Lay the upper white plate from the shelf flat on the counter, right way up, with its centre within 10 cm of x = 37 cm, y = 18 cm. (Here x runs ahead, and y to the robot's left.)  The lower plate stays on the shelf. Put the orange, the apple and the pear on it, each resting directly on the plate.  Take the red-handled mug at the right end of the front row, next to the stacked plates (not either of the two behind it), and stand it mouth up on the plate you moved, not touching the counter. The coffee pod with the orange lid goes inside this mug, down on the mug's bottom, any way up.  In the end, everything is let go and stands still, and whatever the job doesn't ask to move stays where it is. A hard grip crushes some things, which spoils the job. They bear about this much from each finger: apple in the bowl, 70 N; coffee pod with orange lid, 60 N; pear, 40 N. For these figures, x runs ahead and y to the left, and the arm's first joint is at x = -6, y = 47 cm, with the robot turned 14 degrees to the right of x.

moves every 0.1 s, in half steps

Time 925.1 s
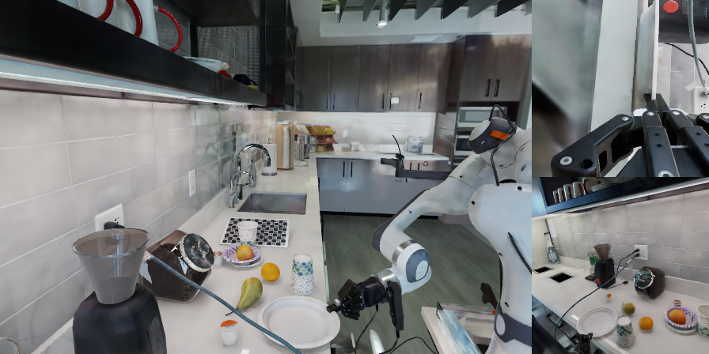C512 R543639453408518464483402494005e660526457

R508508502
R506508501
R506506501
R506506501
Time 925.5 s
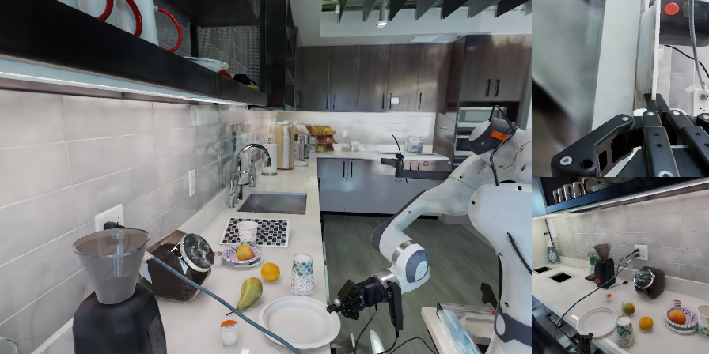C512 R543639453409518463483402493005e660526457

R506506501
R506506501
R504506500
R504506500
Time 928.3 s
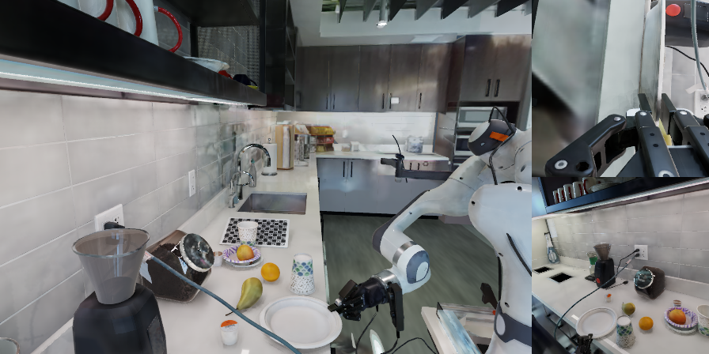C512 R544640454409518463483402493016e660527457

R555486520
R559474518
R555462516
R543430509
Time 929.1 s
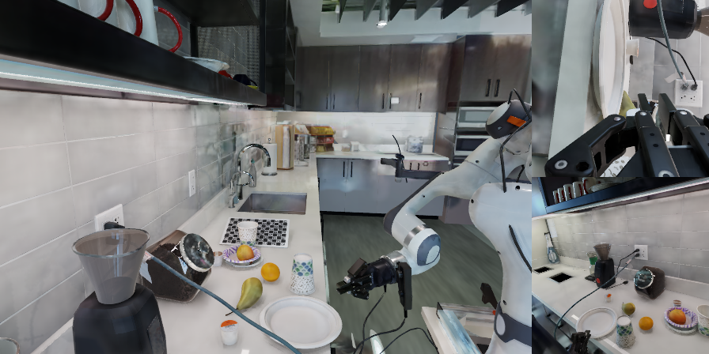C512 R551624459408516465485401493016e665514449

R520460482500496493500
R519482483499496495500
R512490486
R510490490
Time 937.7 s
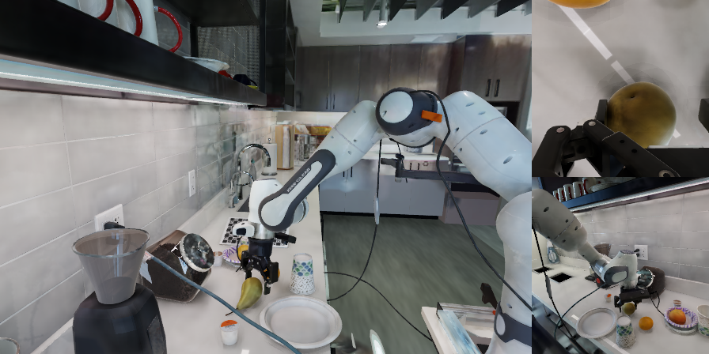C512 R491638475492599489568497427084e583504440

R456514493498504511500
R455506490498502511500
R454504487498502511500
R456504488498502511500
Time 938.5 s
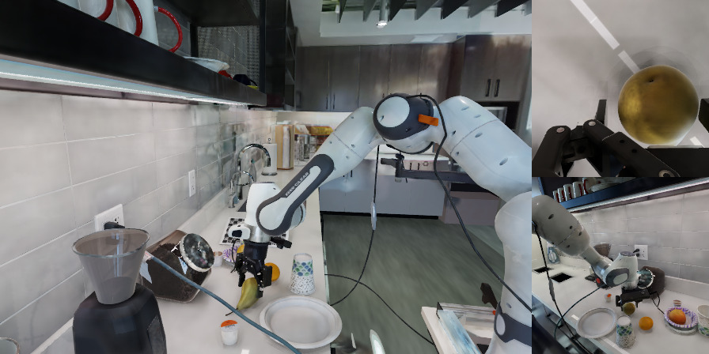C512 R486640474487598488567500426084e582508443

hold
R502496501
R501496498
R501496498
R504498498
R503498499
R503498499
R503498499
R503498499
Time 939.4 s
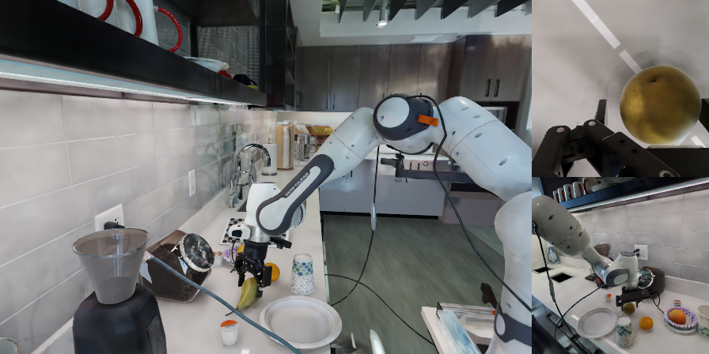C512 R485640474486598488567500426084e582508443

R503498499501500498460
R503498499501500498460
R503498499501500498460
R503498499499500497460
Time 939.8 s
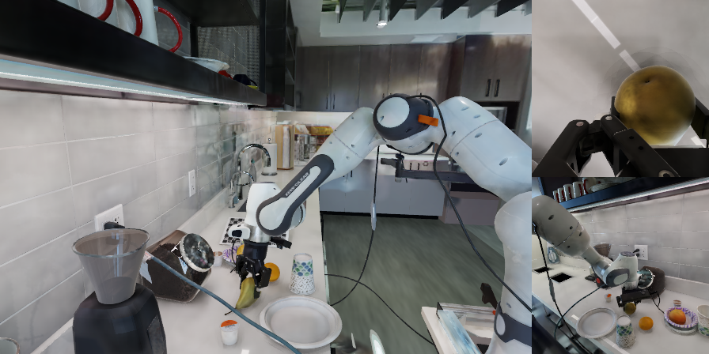C512 R485640474486598488567500426063e582508443

R504498498499500497460
R504498498499500497460
R504498498499500497460
R504498498
R504498498
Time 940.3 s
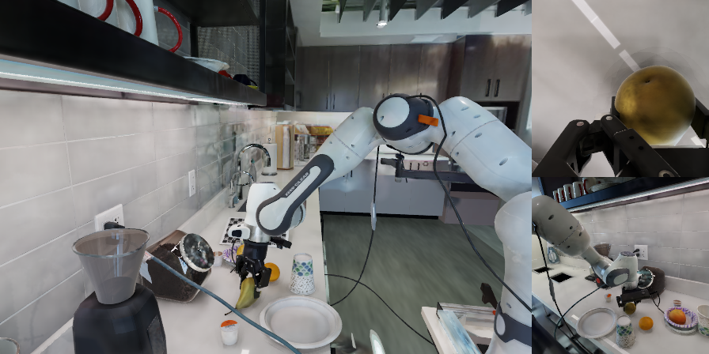C512 R485640474487598488567500426063e582508443

R504498500
hold
R502468504
R502436504
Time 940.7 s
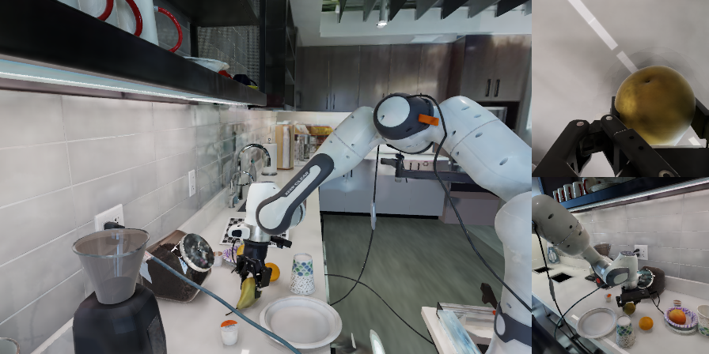C512 R486639474488599488567499426063e583507442

R506384497500502504490
R512340486498506508490e576410481
R533318463495512513490e605384466
R557314450494518518490
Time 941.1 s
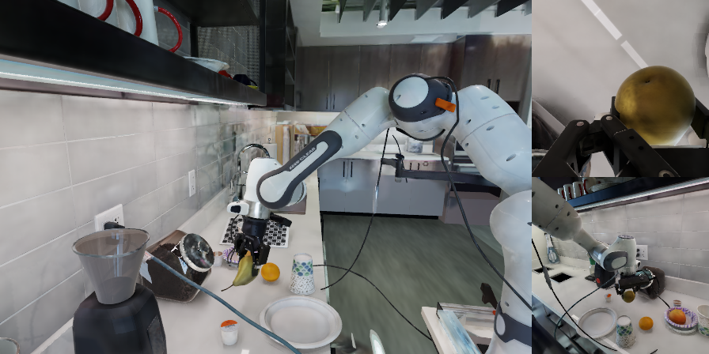C512 R484617473483598488564501423063e590497439

R577324438493522519490
R585332429493524519490
R583334428497526521490
R579336435501526522490e588376313
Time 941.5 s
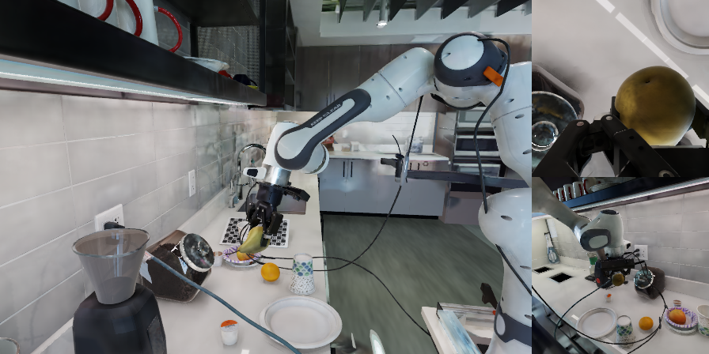C512 R492589463471594483553501415063e605479425

R574350455505522519490e541396270
R563394472508518514490e496428267
R561404478508518509490e449460225
R547428486510514506490
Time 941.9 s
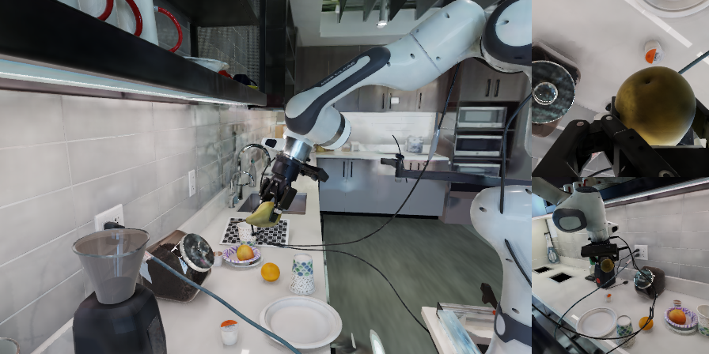C512 R498570455460590482543501410063e609467397

R542400487513516510490
R538368483511520513490
R532334481508522518490
R525316480508524523490
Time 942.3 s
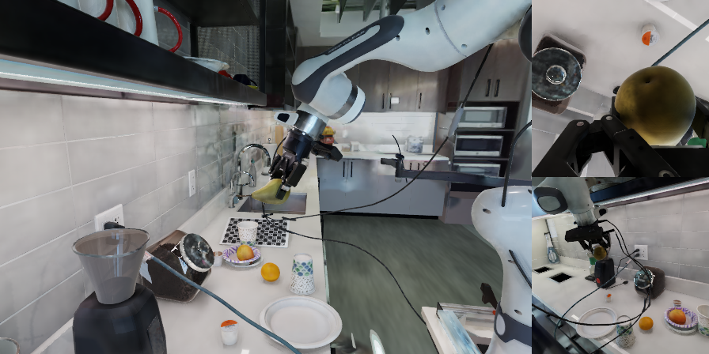C512 R503551451454588488534505406063e606469368

R516314480504526525490
R509318480499526525490
R503320483497526526490
R495320488494526527490
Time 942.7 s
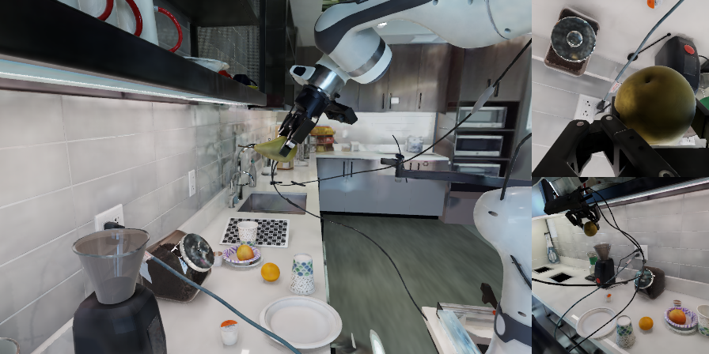C512 R505526447445583495522508403063e609473352

R492318491492526526490
R488318493492526526490e497512477
R487316495490526525490e493508489
R486316496490526525490
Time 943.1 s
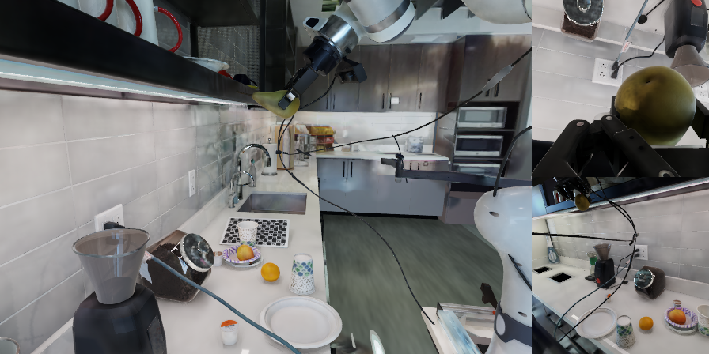C512 R504494442434575502505507400063e611477344

R486316501490526525490
R484316507492524526490
R461330515490522525490
R440342521491522523490
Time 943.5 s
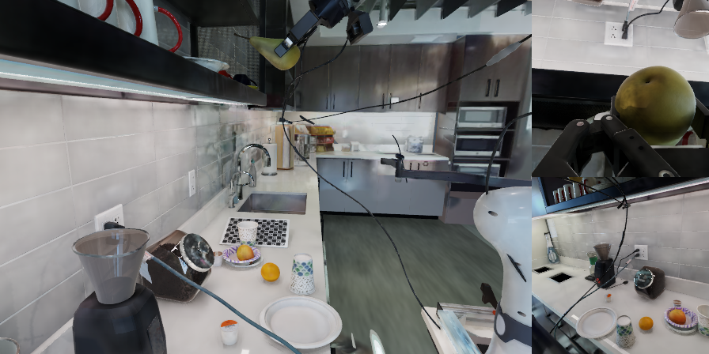C512 R502467438426567510491504400063e610477344

R404382530493516517490
R374412542492510514490
R352448555494506510490
R347468564496502511490e436468618
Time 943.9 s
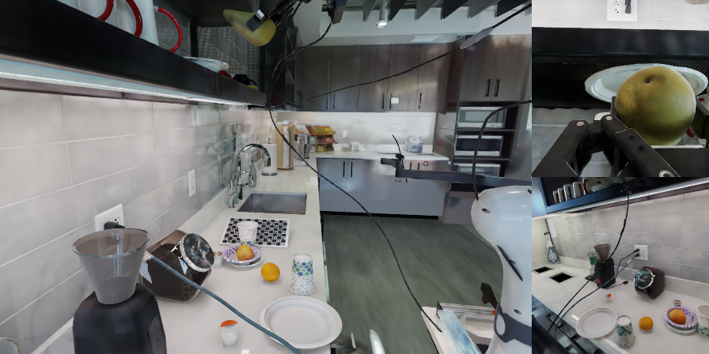C512 R489458437425565513484502401063e604476349

R353476567497500510490
R358476566497498510490
R360472562498498511490
R363464557498498511490
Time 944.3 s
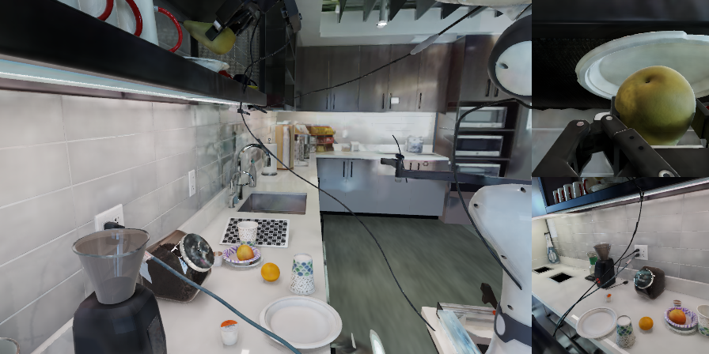C512 R464462443426566514483501401063e592475363

R372462553499496513490
R379458550499498513490
R415476543501498514490
R447494536501500514490
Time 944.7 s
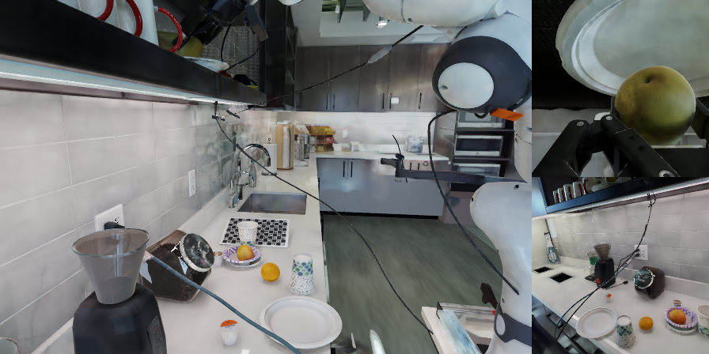C512 R448466446426566512484501401063e582478375

R475504527501500514490e508492518
R485508521501500514490e519486507
R496510523499500513490
R506512522500498512490
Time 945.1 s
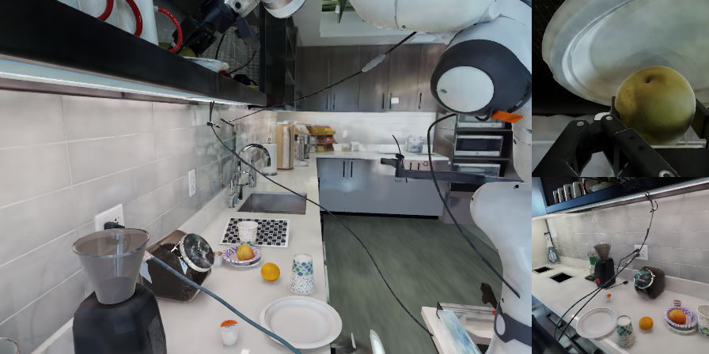C512 R443471447425565514483501401063e580479375

R509498521500496512490
R512494519499496509490
R514494520500494507490
R514494520500494507490
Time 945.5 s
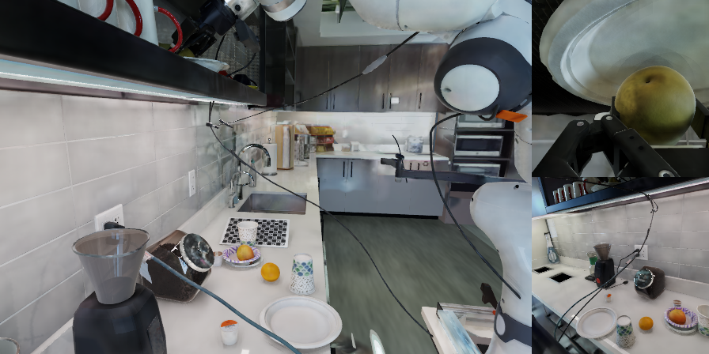C512 R443472447425564514482501402063e581479374

R514494520500494507490
R514494520500496507490
R514496520499496506490
R512496516498496503490
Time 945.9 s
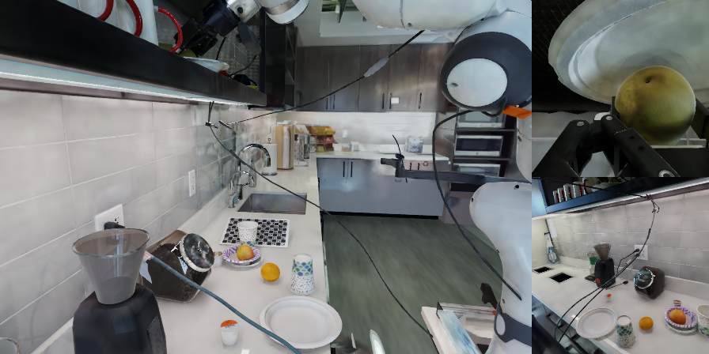C512 R443471448423563514483501401063e582478374

R509496512
R505496507
R500496504
R497496501
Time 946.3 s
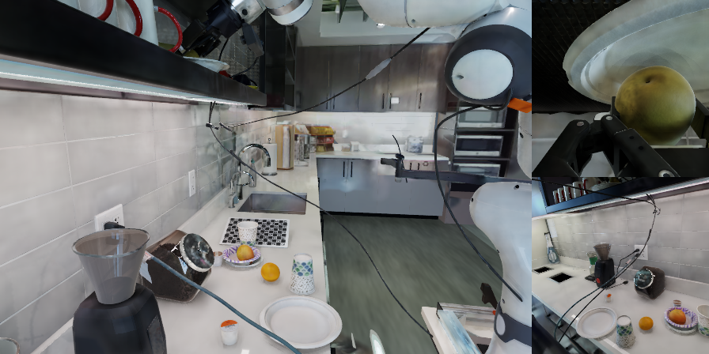C512 R445471450422562511485499401063e584476376

R496496500
R496494500
R496494500
R496494500
R496494500
R496496500
R496496500
R496496500
R497496501
R499496502
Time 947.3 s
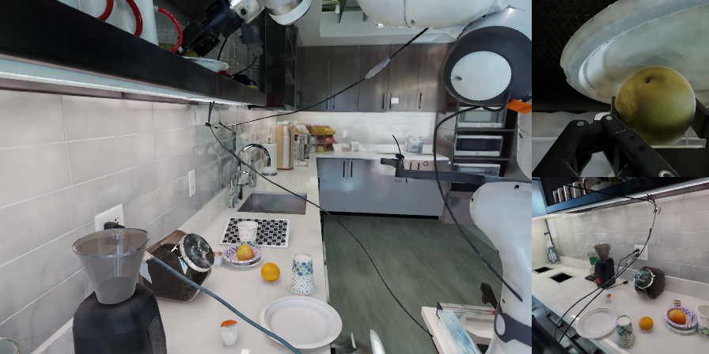C512 R444471449423562512485501401063e584477376

R499496502
R501496503499502502514
R502496501499502502514
R500496500499500502514
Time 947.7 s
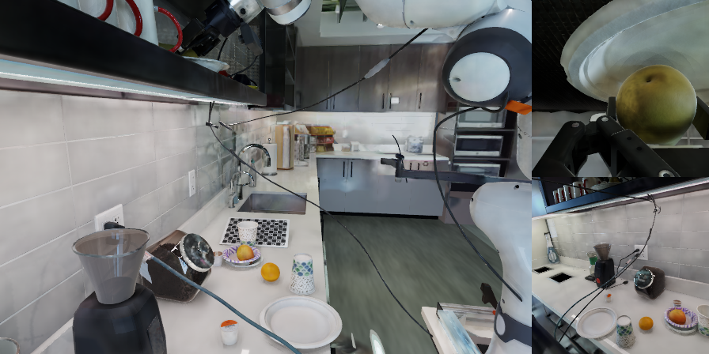C512 R444471450423562512485501401073e583477376

R500498500499500502508
hold
hold
hold
hold
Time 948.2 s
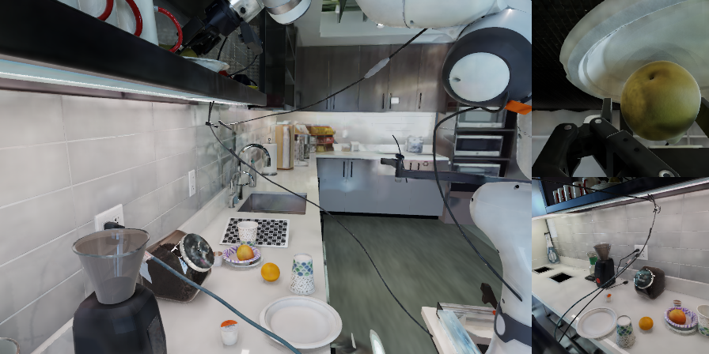C512 R444471450422562512485500401077e583477376

hold
hold
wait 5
R525484496
R548464493
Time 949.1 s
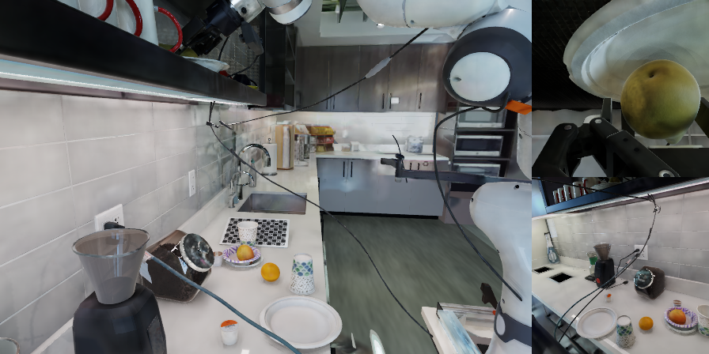C512 R445470450422562512484500401077e584477376

R596454482500500496500
R637454471497498489500
R667476458491496483500
R680500456487496479500
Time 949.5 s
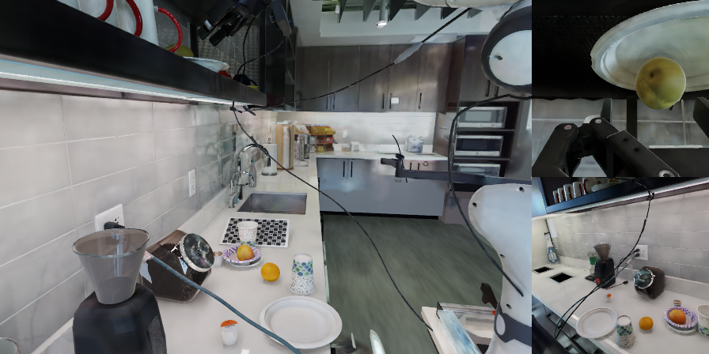C512 R465460448424563515481501402077e595472367

R675544461487498474500
R666578464490500469500e567506412
R625626468496504467500e541520408
R589660470498504467500
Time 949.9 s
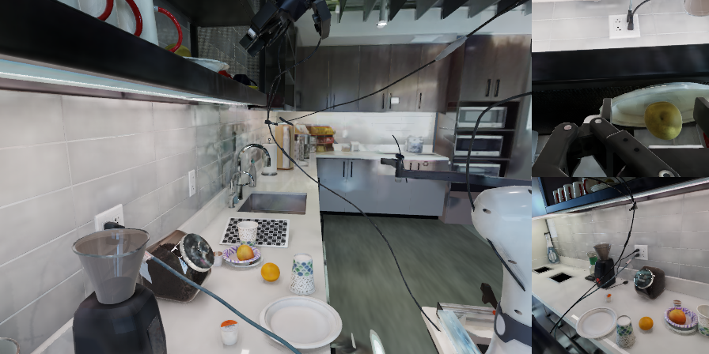C512 R486470445431572509482495402077e606471359

R555686476500504468500
R541696482502504469500
R533694496503506471500
R525688505503506474500
